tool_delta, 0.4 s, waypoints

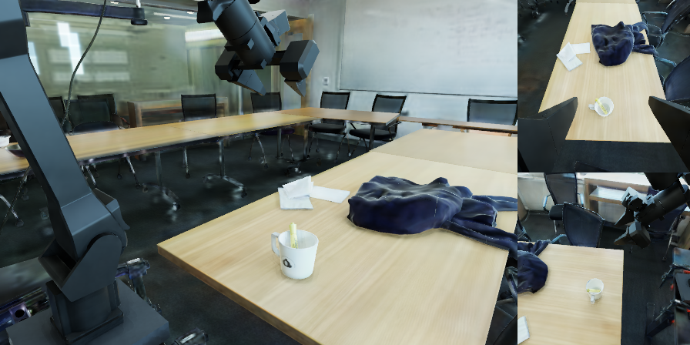R 40 33 611, 47 68 56, 77 -1 -63, 86. Camera 472, 0 30 95, 100 0 0

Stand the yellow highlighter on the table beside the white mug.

R486489616516473466500
